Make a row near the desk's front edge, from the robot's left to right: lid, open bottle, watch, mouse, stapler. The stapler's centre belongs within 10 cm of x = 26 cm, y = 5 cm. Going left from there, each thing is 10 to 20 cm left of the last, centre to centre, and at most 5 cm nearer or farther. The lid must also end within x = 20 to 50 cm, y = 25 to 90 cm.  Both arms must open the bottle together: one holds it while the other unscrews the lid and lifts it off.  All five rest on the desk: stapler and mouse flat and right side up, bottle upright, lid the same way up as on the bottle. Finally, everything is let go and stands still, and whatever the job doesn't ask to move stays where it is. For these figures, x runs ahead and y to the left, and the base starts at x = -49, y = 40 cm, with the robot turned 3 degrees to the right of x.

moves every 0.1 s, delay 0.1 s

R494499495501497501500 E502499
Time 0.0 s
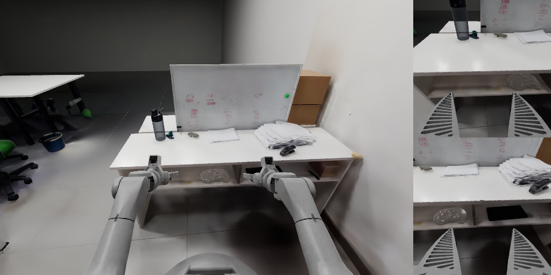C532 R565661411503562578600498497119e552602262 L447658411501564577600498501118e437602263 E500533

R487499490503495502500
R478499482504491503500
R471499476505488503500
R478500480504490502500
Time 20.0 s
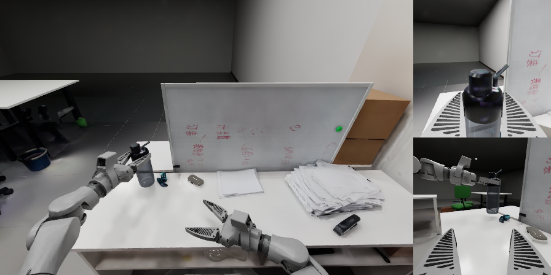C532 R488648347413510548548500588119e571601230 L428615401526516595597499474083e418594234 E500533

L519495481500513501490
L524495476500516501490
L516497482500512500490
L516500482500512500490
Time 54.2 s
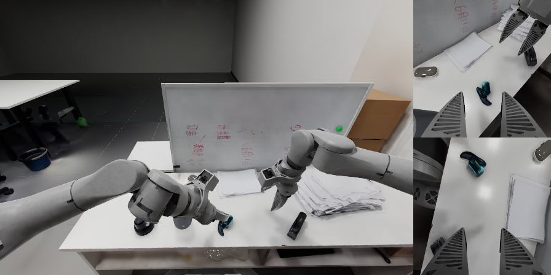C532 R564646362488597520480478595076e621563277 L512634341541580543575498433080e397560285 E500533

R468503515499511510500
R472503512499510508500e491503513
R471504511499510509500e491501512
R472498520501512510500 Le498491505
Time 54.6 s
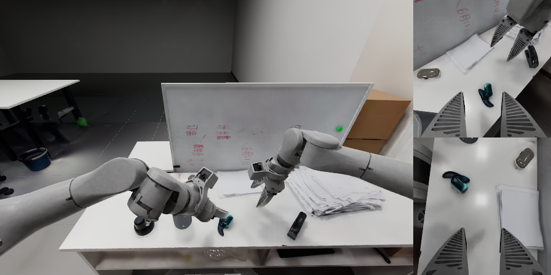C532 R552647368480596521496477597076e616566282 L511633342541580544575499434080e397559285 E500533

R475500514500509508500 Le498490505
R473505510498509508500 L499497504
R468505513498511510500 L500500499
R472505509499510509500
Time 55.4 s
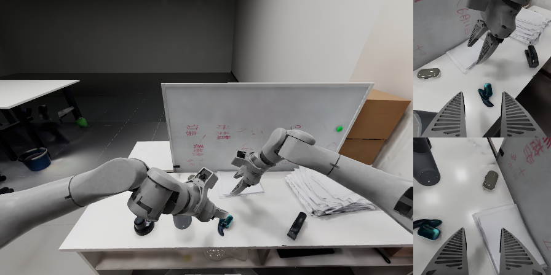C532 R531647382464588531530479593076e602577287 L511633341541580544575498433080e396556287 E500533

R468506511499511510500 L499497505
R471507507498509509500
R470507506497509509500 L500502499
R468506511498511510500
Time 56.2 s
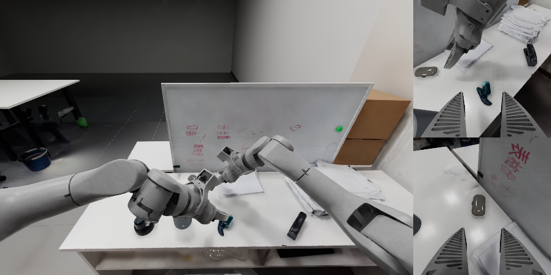C532 R508650395454577543560491579076e579589285 L511633342541580544575498434080e396553288 E500533

R472507504498507508500 L500499500
R477506504498505506500
R479505504499504505500e486502500
R484502504499503505500
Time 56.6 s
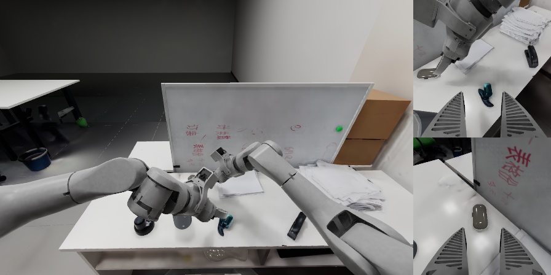C532 R500652398452574547567498574076e570591284 L511633342541580544575498433080e396552289 E500533

R488503503499501503500
R490503503 Le499493504
R491501503 Le499492504
R491501502 L499497504
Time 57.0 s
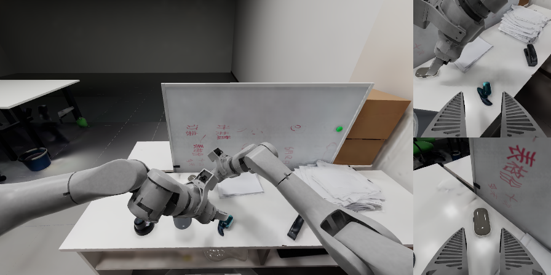C532 R497653399451573547568500573076e567591285 L511633342541580544575498434080e396551289 E500533

R492501502
R493501502
R494500502 L500502499
R494500502
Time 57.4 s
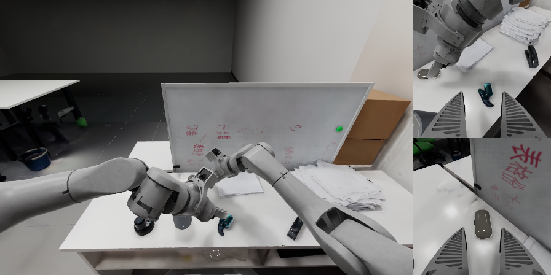C532 R495654400450573547568500573076e566590286 L511633342541580544575498434080e395550290 E500533

R495500502
R497500501 Le500495503
Le500495503
L500497502
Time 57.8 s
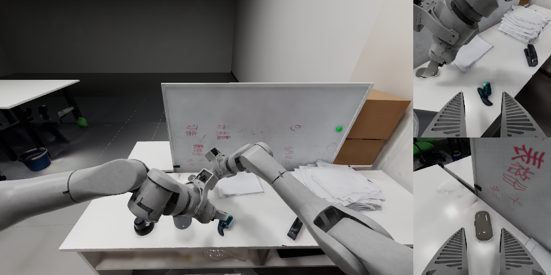C532 R494654401450573546568500573076e565590286 L511633341541580544575498434080e395550290 E500533

hold
hold
hold
hold
R497504503500498500500
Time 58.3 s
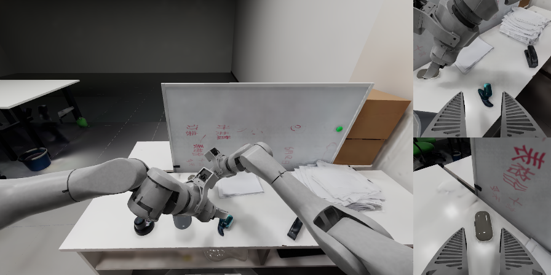C532 R494654401450573546568500573076e565590287 L511633342541580544575498433080e395549290 E500533

R495509506500496500500
R492514511500494500500
R490518514501492500500
R490516515501495500500
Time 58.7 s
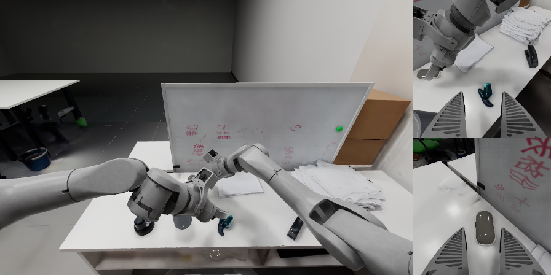C532 R490660403447573543563500578076e563588290 L511633342541580544575498434080e395549290 E500533

R492513514
R491510509
R492510507
R494507506
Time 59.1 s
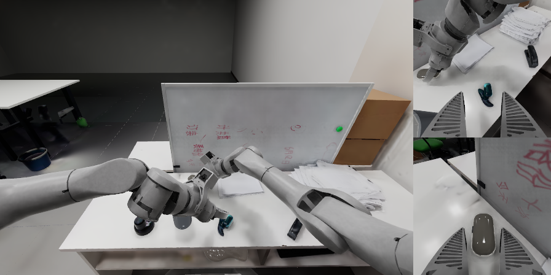C532 R486666407446573541561500579076e558584294 L511633342541580544575498434080e395549290 E500533

R496505505
R498502503500500499460
R500501501500500499460
R501500501500500500460
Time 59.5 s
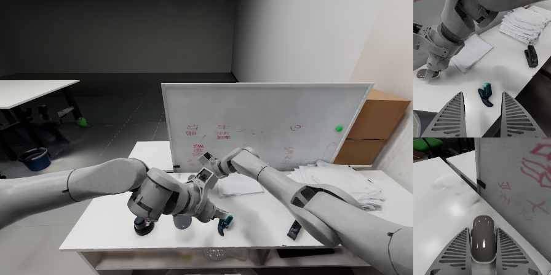C532 R485667409446573541561500580053e555582296 L511633342541580544575498433080e395549290 E500533

R502502500500500500460
R502501500500500499460
R502501499500500499460
R502497499
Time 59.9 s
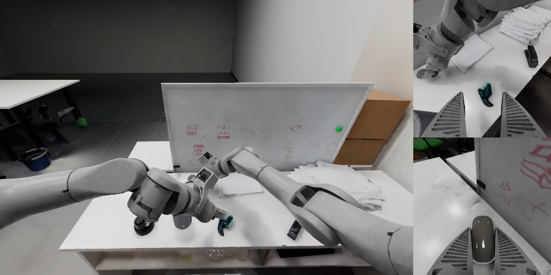C532 R485667409446573542561500580049e556582296 L511633342541580544575498433080e395549290 E500533

R502492499
R505486497
R506481496
R506479497
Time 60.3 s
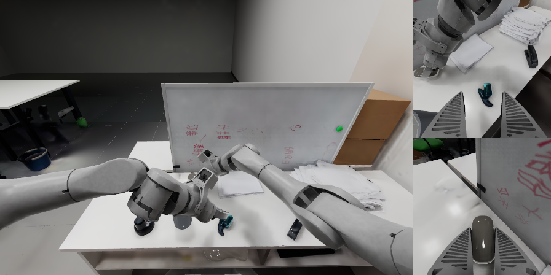C532 R485662408446573542560499580049e557583295 L511633342541580544575498433080e395549290 E500533

R505479497
R503488497
R501497498
R500501497
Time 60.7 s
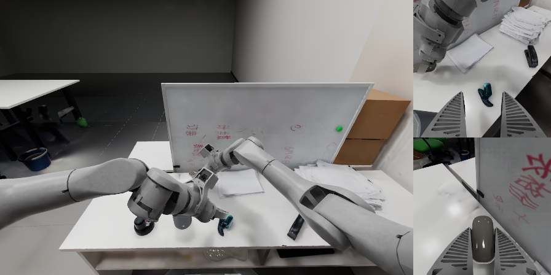C532 R487656408447573542560498580049e561584295 L511633342541580544575498433080e395549290 E500533

R499500498
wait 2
R506500493
R512500489499501501490
R521502482499502500490
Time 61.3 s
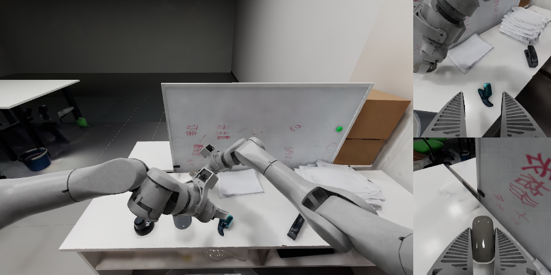C532 R488655406446573542561499580049e563585294 L511633342541580544575498433080e395549290 E500533

R526502476500503500490
R523503478
R523505477499503499490
R526503476500503500490
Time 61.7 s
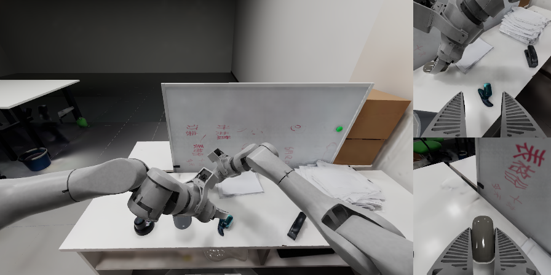C532 R497655399447573544563499577049e571590286 L511633342541580544575498433080e395549290 E500533

R528503473500503500490
R518505481
R517504482499502499490
R523501479
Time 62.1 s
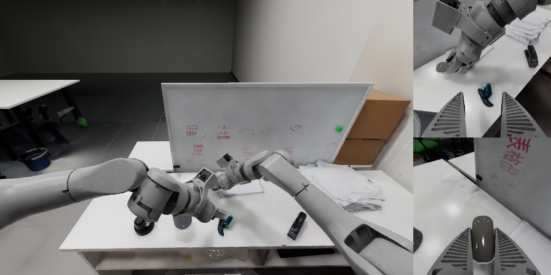C532 R506655391449573546566499575049e578594277 L511633342541580544575498433080e395549290 E500533

R528503474499503500490
R518504482
R517504481500502500490
R523500478500502500490
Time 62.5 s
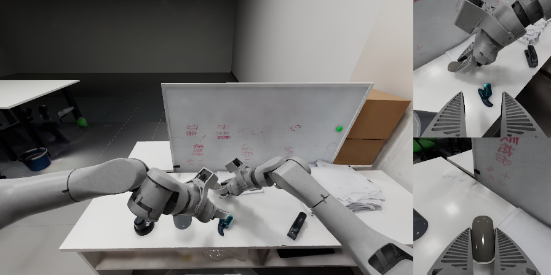C532 R516654384450572548569500572049e584596267 L511633342541580544575498434080e395549290 E500533

R527503472499502499490
R516504481
R515504481499502500490
R522501479500503500490
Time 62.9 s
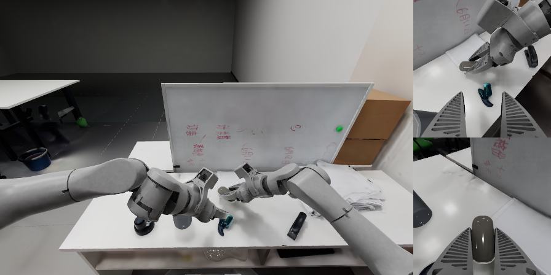C532 R524654377452573549571499571049e589596259 L511633342541580544575498434080e395549290 E500533

R527503473500503500490
R515504480
R514504480
R521500479500501500490
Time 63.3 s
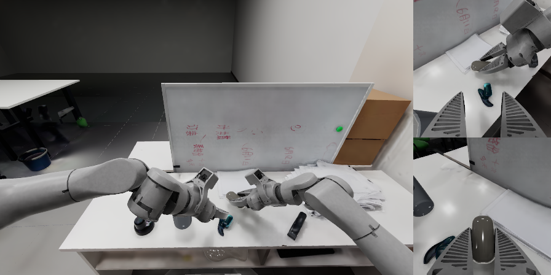C532 R534654368454573551573500568049e594595248 L511633342541580544575498434080e395549290 E500533

R524502475
R522503472
R524503472
R517504478
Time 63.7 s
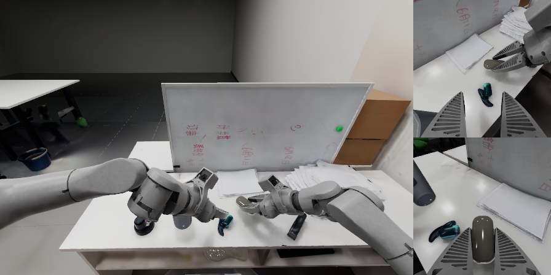C532 R544654361455573551574499567049e599593239 L511633342541580544575498434080e395549290 E500533

R515509479
R519511478
R517519480
R511524484
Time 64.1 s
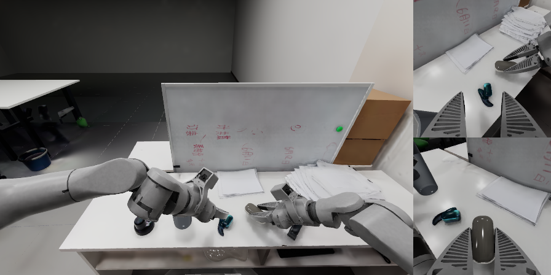C532 R552658352454573551574500567049e603590229 L511633342541580544575498434080e395549290 E500533

R508521491
R506518496
R503514499
R501511500
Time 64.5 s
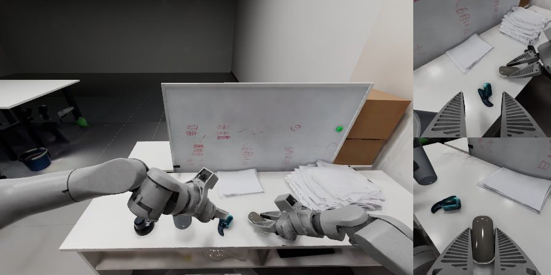C532 R554665350454573550574500567049e603589225 L511633342541580544575498433080e395549290 E500533

R500505501501501499533
R500501501501501499533
R500500500500500500530e503498500
R501501500500500500506
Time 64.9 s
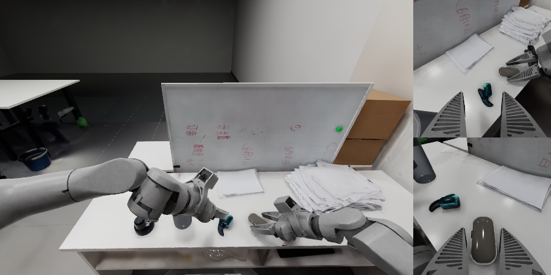C532 R554666350454573551574500567080e602589225 L511633342541580544575498433080e395549290 E500533

R501497499
R500492498
R502485498
R502482496
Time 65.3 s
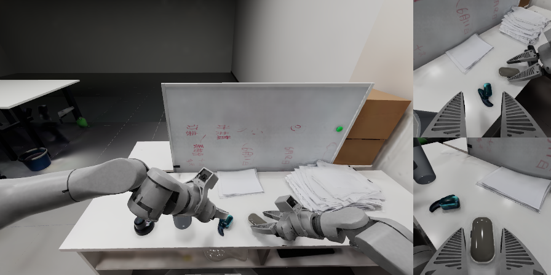C532 R555664350455573552575499567080e604588224 L511633342541580544575498433080e395549290 E500533

R504475494
R505470492
R506468491
R508467490
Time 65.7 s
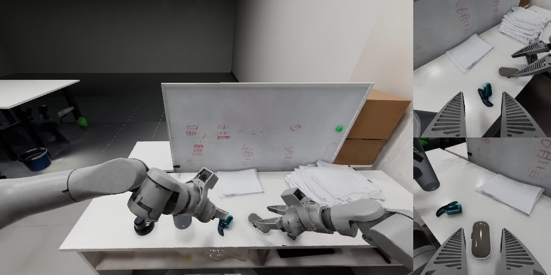C532 R557653348455572552575499566080e606586223 L511633342541580544575498433080e395549290 E500533

R508474491
R507482492
R504491495
R500499497
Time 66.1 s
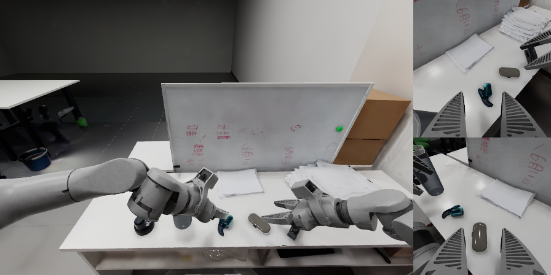C532 R561643346455573552575499567080e609583222 L511633342541580544575498433080e395549290 E500533

R499500499
hold
hold
hold
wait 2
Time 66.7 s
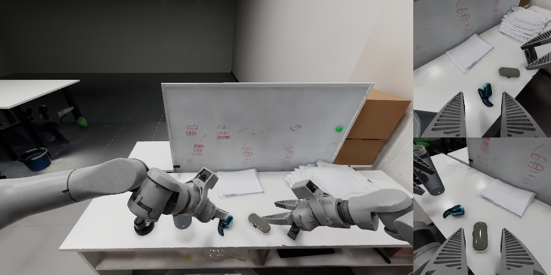C532 R561643345454573551574500567080e609583222 L511633342541580544575498433080e395549290 E500533

hold
hold
hold
hold
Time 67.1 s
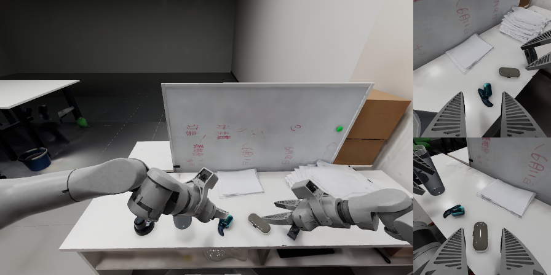C532 R561643345454573551574500567080e609583222 L511633342541580544575498433080e395549290 E500533

hold
hold
hold
hold
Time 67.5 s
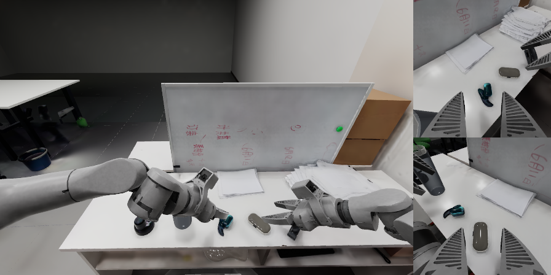C532 R561643345454573551574500567080e609583222 L511633342541580544575498433080e395549290 E500533

done
